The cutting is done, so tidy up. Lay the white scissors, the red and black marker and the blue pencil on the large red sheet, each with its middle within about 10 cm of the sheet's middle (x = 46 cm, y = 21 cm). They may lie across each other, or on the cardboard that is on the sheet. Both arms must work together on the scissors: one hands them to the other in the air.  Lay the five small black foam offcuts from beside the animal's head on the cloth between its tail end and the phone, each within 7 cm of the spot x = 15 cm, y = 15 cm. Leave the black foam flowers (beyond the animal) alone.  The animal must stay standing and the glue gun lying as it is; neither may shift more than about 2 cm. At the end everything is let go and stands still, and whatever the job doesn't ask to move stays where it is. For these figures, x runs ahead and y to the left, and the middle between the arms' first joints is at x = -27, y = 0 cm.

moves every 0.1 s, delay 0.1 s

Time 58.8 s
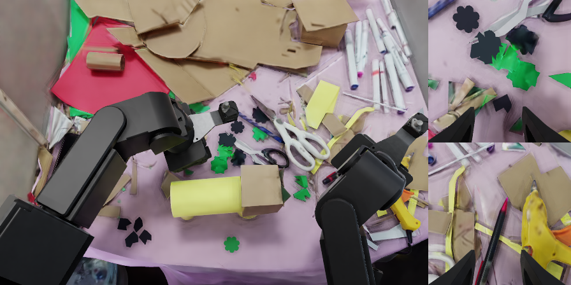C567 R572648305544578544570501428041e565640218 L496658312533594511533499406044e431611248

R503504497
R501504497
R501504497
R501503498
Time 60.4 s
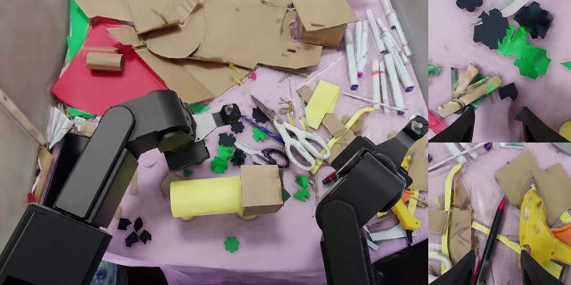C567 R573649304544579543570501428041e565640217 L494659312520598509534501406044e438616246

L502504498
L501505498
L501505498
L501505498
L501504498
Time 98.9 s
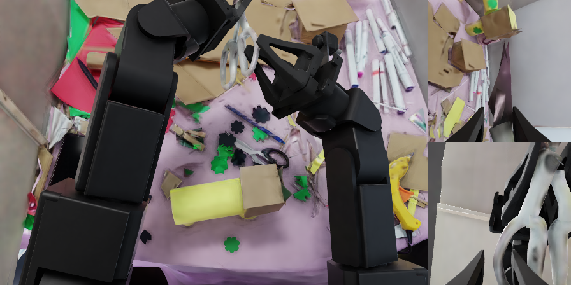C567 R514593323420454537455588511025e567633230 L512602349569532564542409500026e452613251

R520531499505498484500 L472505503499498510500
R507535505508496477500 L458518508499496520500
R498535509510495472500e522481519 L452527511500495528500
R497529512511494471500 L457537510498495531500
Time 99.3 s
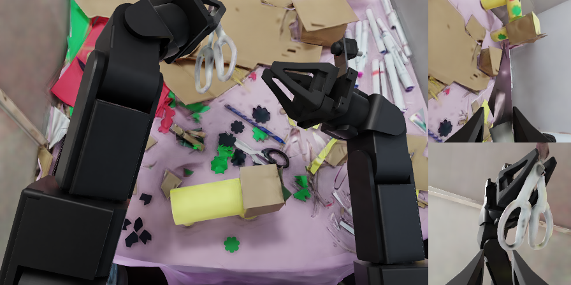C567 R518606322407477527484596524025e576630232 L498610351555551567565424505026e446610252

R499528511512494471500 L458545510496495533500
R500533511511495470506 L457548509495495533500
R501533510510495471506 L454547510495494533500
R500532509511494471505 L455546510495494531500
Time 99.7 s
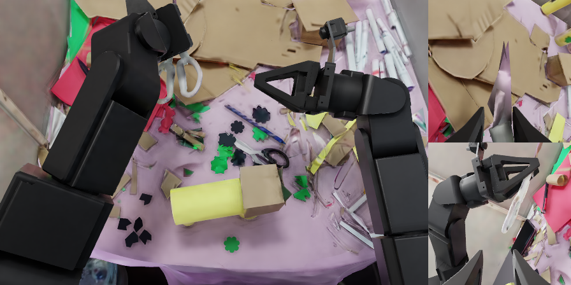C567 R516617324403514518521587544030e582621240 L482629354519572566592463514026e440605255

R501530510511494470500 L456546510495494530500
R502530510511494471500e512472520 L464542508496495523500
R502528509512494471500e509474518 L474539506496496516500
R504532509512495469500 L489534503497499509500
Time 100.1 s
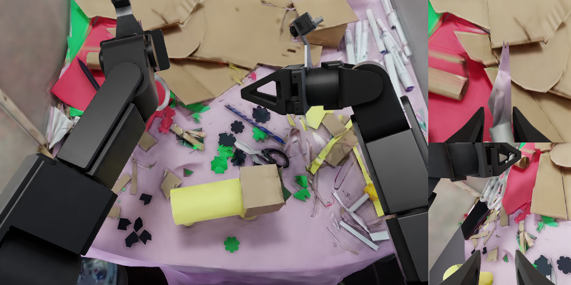C567 R515630327416552515549561563031e585612248 L465646357489576563598496522026e442601258

R501528508513494472500 L499528503498500503500
R500527508512494471505 L499522502
R500526509512494471505 L498520501
R498523510512494475500 L500514501
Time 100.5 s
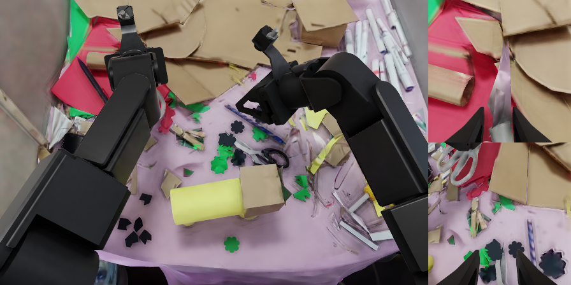C567 R516643330444580523561521576035e584606253 L464656358486576563598501521026e446600259

R496523510510495478500 L502511501
R497523514505497486500 L503504501
R499522518501498494500 L503500501
R506514515500501497500 L504496502
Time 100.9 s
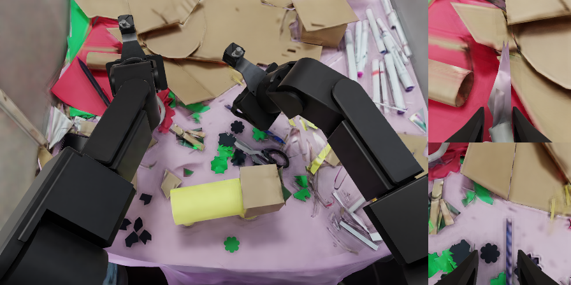C567 R514652335459586529557500582035e580602257 L464660358486577562598501521026e448600259

R507506507498503498500 L503497502
R504503502 L504496502
R502501502 L504496502
R501501502 L504496502
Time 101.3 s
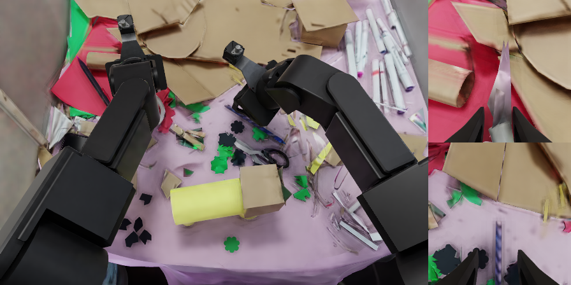C567 R515653336460587529559500581035e577600259 L464660358486577562598501522026e448600259

L503498501
hold
R499498501
R499498501
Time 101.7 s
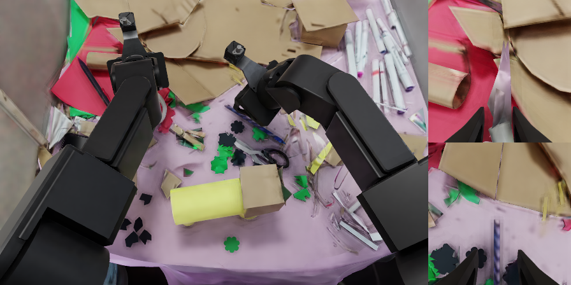C567 R516653336460587529559500581035e577600259 L465659358486577563598500521026e448600259

hold
hold
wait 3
R498507501500500500495 L500500500500500500514
R496514502500500500495 L500500500500500500510
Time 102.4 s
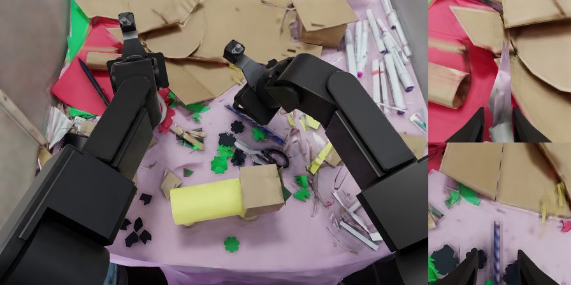C567 R516654337460587529559500580034e576599259 L465659358486577563598500522030e448600259

R495519502500500499495 L500500500500500500505
R496519502499501499495
R499517501499501499495 L502489500
R500515501500500500495 L504478499
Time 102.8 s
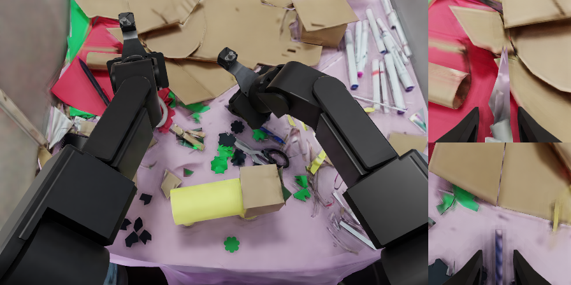C567 R513661338461587529560500580026e572599260 L464659357486578560597500523036e448599259

R502514500 L511467502503502500500
R503513500 L510466500503502502500
R501507500 L512468497
R501503500 L518466498
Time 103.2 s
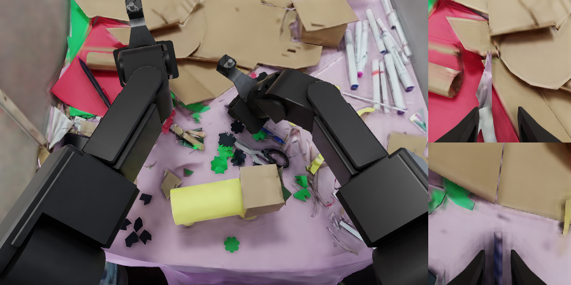C567 R513665338460587529560501580023e570599261 L471648356486579560597500523036e447599260

R500501500500500499495 L513476501503501501500
R501501500500500499495 L505487503503501501500
R500500500500500500495 L499498500
R501500500500500500495
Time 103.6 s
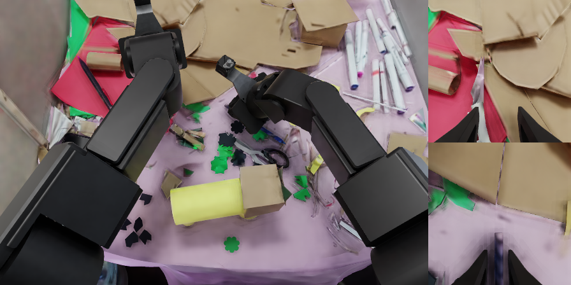C567 R513665338460587529559500580018e569598261 L474642357486578562597499523036e447598260

R501500500500500500495
R501500500500500500495
R501500500500500500495
R501500500500500500495
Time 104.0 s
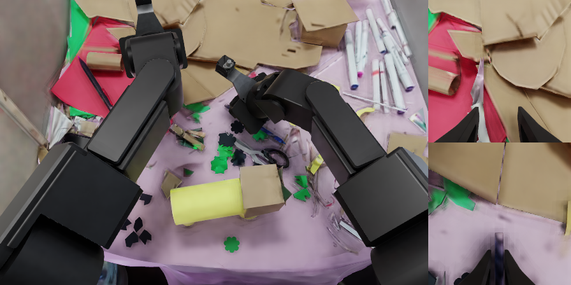C567 R513665338460587529559500581009e569598261 L474641357486577562598500522036e447598260

R501501500500501500495
R501501500500501500495
R500501499500500500495
R500501499500500500495
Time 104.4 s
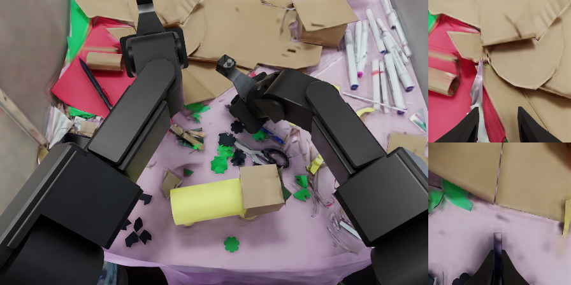C567 R513665338461587529560500580006e569598261 L474641357486577562598500522036e447598260

R501501499500500500507
hold
hold
hold
hold
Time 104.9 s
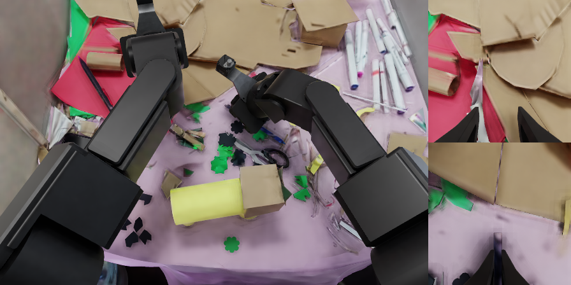C567 R513665338461587529560500580006e570598261 L474641357486577562598500522036e447598260

hold
hold
hold
R500502499
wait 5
R502487500
R504473500
R502461505500501506500
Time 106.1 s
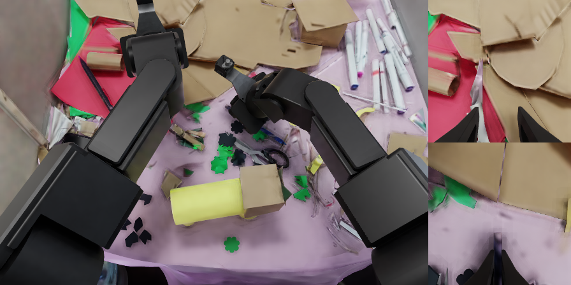C567 R513663337462588528560500580006e570599261 L474641357486577562598500522036e447598260

R502460507498502510500
R502462508494505516500
R502460512492508522500
R505461515490510526500 L516484487501503487500
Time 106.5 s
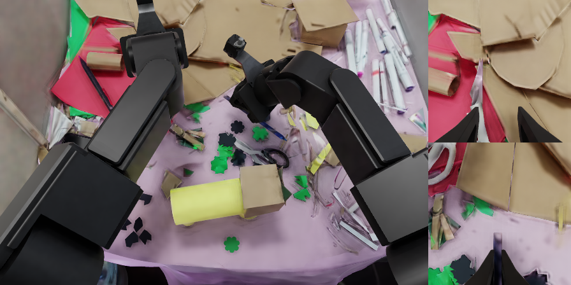C567 R511649336443580521561523576006e575599260 L474641357486577562598500522036e446600259

R507466515487512528500 L532467475503505475500
R506470514485512529500 L536457470506506469500
R502470513485511530508 L534455470506505468500
R497468513485511530500 L530456469506505468504
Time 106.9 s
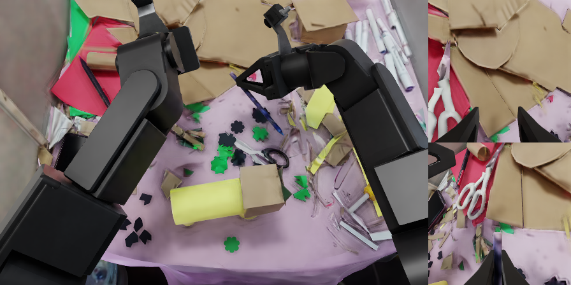C567 R513638340420557517555559560006e575599259 L486630347515575565593467516035e441607254

R494467511486510530500 L527458467505505469500
R495467510486510531500 L521462466504505469508
R496470509485510531500 L521462466505505468507
R494475506485509531500 L520463465505505467509e524537467
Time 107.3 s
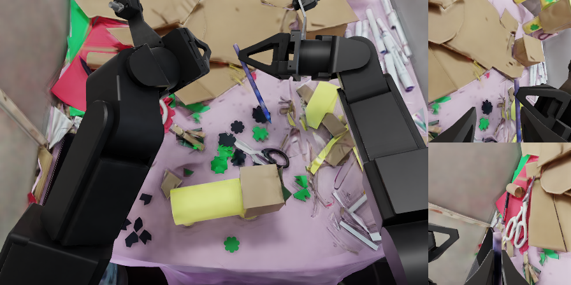C567 R513625344405522522529589536006e572602259 L496614334549557566571430508042e441619244

R493477504485509531500 L523464463504506466506e531535466
R492472504486509531500 L513479478502502479500
R493465505489509532500 L501493494501499495500
R494463506489510532500 L498499500
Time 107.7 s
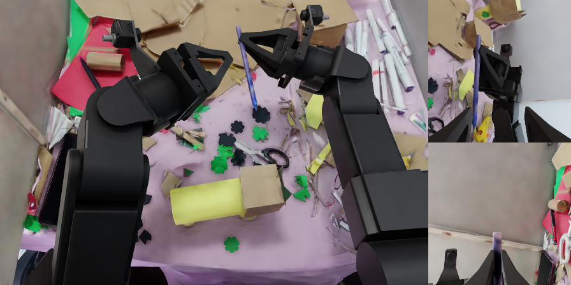C567 R512615347409482538483598508006e566612252 L504605323569533564543410501048e448629234

R495465505488510531500 L498498501
R495476500495505518500 L498498501
R496486498502501505500 L498498501e494498501
R501491502 L498498501e494498501
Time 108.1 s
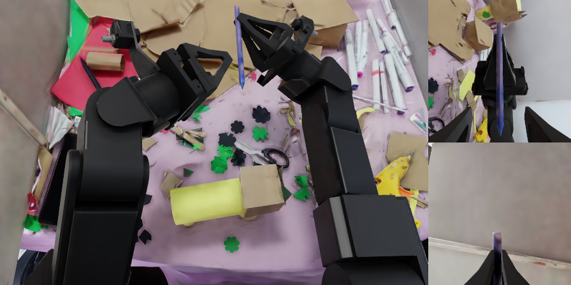C567 R510608348420464548458591499006e560619248 L503605323569533565542409502048e448630233

R502493502
R502494502
R501494502
R501495502
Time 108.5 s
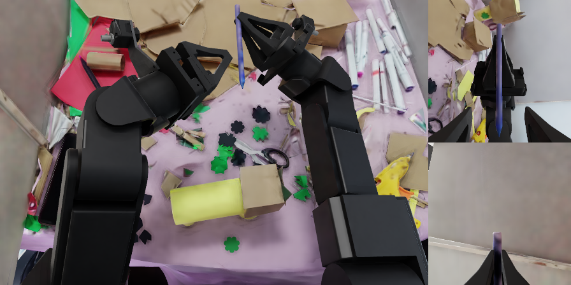C567 R510608348420464548458591499006e560619248 L503604323569533565542409501048e448629234

R501495501
R501495501
R500495501
R500496501
R500497501
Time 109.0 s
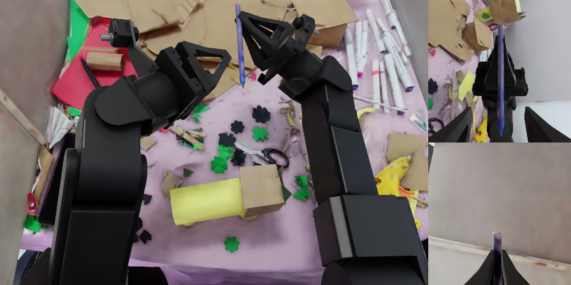C567 R510607348421463548458591500006e560619248 L503604323569533565542409501048e447629234

hold
hold
hold
L509502512501500500495
L518504525501500500495
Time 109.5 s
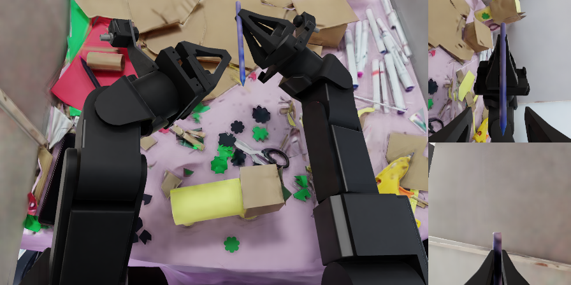C567 R510606348421463548458591500006e560618248 L503603325568531566543410499047e448628235

L523511527497501499494
L526514520496502499494
L521515513497501499494
L517513511497501499494
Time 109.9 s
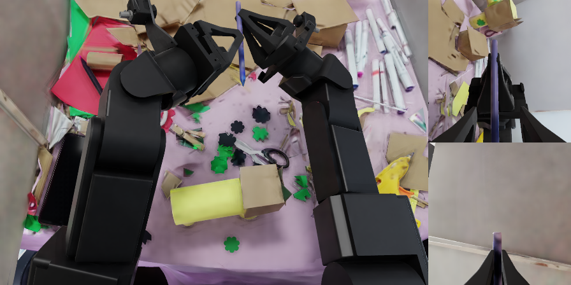C567 R510606348421463548458591500006e560618248 L509604333568531566543410498039e451625239

L512510505497501499494e501495505
L508506502498500500494e498496504
L503505500499500502494
L497506502499499501494
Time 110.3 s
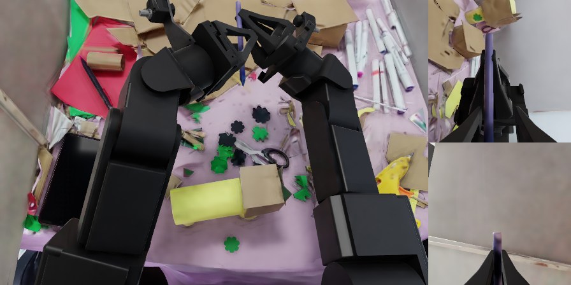C567 R510606348421463548458591500006e560618248 L514606335570531565541409499028e452623241

L498505502499500501494
L499505501499500500494
L498504502499499500494
L499504501499500500494
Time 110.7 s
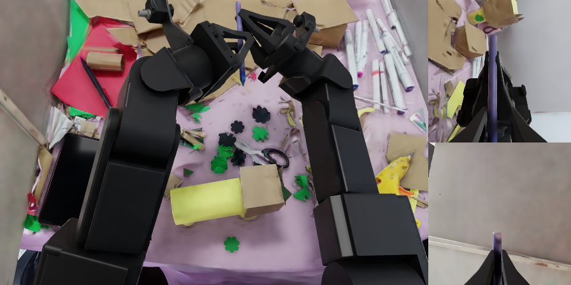C567 R510606348421463548458591500006e560618248 L513606335570531565541409499019e452623241

L500503500499500500494
L499502500500500500494
L500500500500500500495
L500501500500500500495
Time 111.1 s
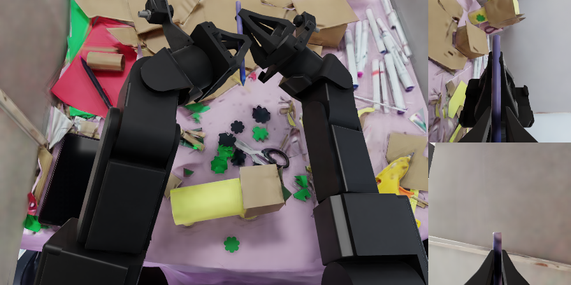C567 R510606349421463548458591500006e560618248 L513607335569532565542409500010e452623241

L500500499500500500495
L500499499500500500495
L501499500500500500495
L501499500500500500495
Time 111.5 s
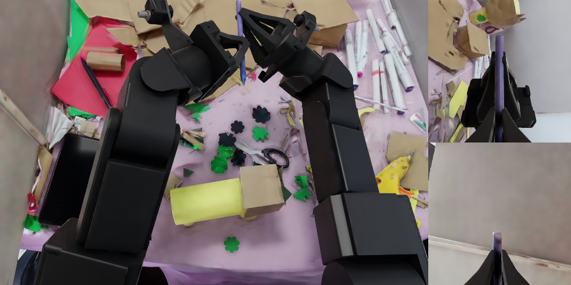C567 R510606349421463548458591500007e560618248 L513607335569532565542409500005e452623241

L501499499500500500495
L501499499500500500507
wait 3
R500501500500500500514
R500501500500500500513
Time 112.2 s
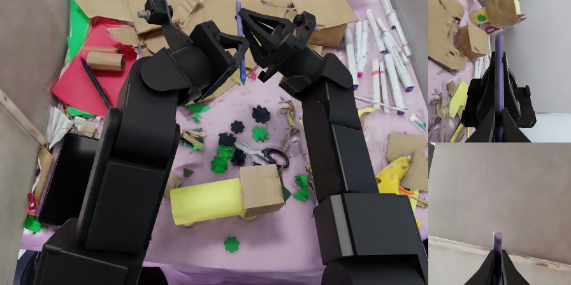C567 R510606349421463548458591501012e560618248 L513607335569532565542409501005e452623241

R500501500499500500507
hold
hold
hold
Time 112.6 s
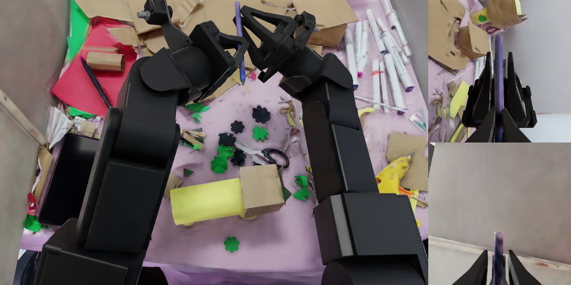C567 R510606349421463548458591500018e561619248 L513607335569532565542409501005e452623241

R511505497
R522509493
R530510494500502493505 L491495500
R535511496500505486505 L482491500
R532500499501507477512 L482492502e483496502
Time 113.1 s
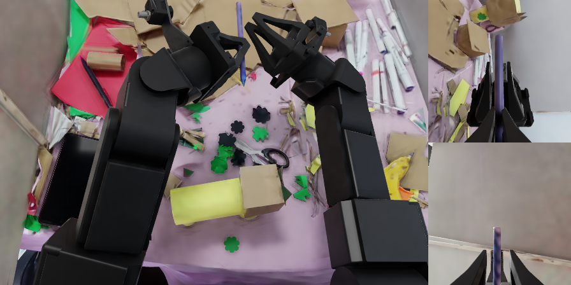C567 R517609347419468549463593499021e564620246 L512607334570533564542409501005e452623241

R526492500502507472510 L487494504e485495503
R525484500504506471514 L496497502
R526485501503506470510 L501498500
R525484501502506470514 L500498501
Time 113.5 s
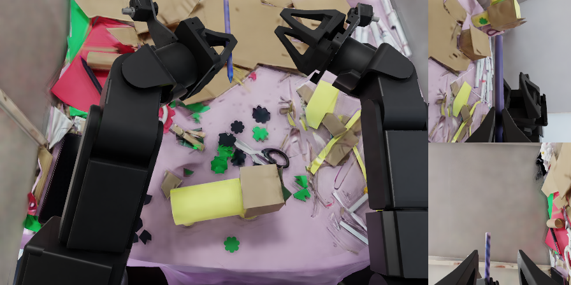C567 R528610348418502558502600499038e576619244 L508605335569532565542409501005e448623242

R524479503503506470510 L500498501
R513476502505503483505 L500498501
R503481501505500496500
R498496500
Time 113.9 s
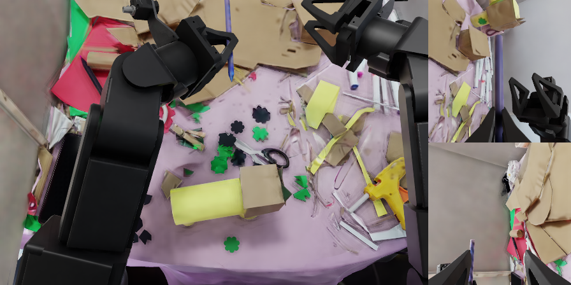C567 R536606349427526563533594500049e585614246 L509605335569532565542409500005e448622242

hold
hold
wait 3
L498501501501500501500e500500500
L493504505502498503500e499500500
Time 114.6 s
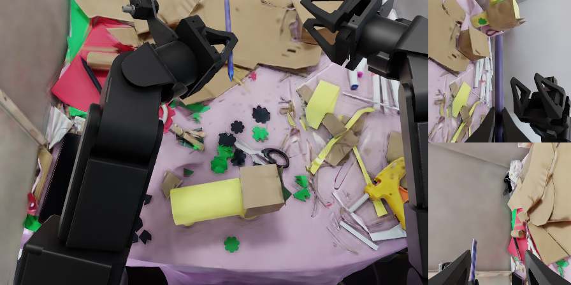C567 R535605349427525563533594501049e585614246 L508604335569532565542409500005e447622242

L485508511502496506500e499500500
L478513515503496510500e499500500
L473517519503495513500e499499500
L468520521503494515500e499499501
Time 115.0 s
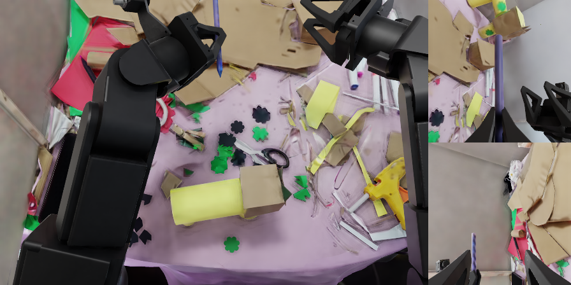C567 R535605349427525563533594501049e585614246 L501607340561537571555417496005e447622242

L465523520503495517500e498499501
L463527519501495520500e498499501
L461531517499495522500e498499501
L463532514498497522500e498499501
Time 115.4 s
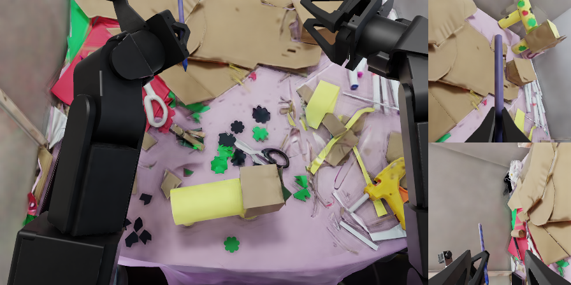C567 R535605349427525563533594501049e585614246 L487616348542549576579439495005e446621243

L462534511496498522500e498499501
L462536508494499522500e498499501
L464535505493499522500e499499501
L467534502492500520500e499499501
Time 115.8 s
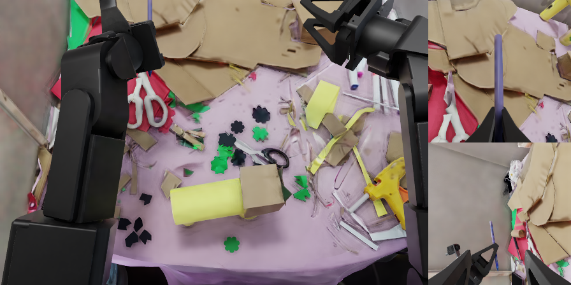C567 R535605349427525563533594501049e585614246 L472627351521564574596471498005e446621243

L472532500492501518500e499499500
L474529498492500516500e499499500
L479525497492501512500e499500500
L484519497494501509500e500500500
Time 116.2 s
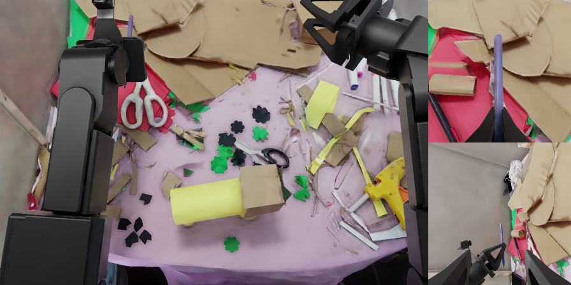C567 R535605349427525563533594501049e585614246 L462638350506574567600495496005e445621243

L489513498496499505500e500500500
L495508498e500500500
L497505499
L497503499
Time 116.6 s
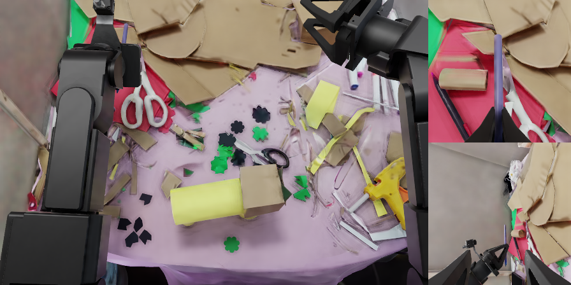C567 R535605349427525563533594501049e585614246 L460640350503576565600499497005e445620243

L498504499
L498503499
L498503499
L498503500
L499502500
hold
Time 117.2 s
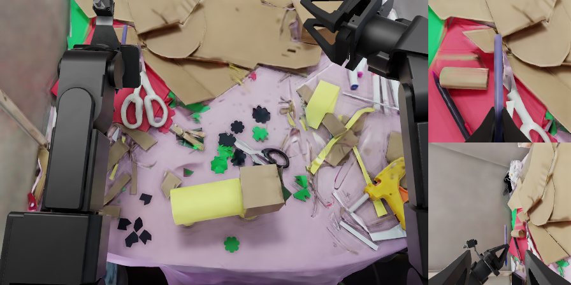C567 R535605349427525563533594501049e585614246 L460641350502577564600500497005e445620243

hold
hold
L499513501
L499527502
L498539499
